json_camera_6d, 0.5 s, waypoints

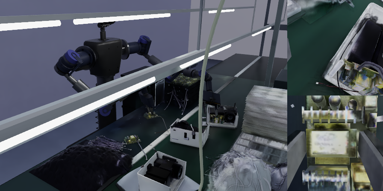R 56 133 2007, 26 84 47, 49 30 -82, 43. L 465 123 1747, -9 81 -58, -96 -22 -15, 79. Camera 897, 0 -94 -34
{"right": {"position": [0.056, 0.133, 2.007], "rotation": [0.830, -0.443, 0.339, 0.494, 0.302, -0.815], "gripper": 0.043}, "left": {"position": [0.465, 0.123, 1.747], "rotation": [0.250, -0.548, -0.798, -0.964, -0.220, -0.152], "gripper": 0.079}}

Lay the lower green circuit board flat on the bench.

{"right": {"position": [0.171, 0.115, 2.087], "rotation": [0.828, -0.446, 0.339, 0.495, 0.300, -0.815], "gripper": 0.000}, "left": {"position": [0.463, 0.122, 1.745], "rotation": [0.246, -0.548, -0.799, -0.965, -0.218, -0.147], "gripper": 0.080}}
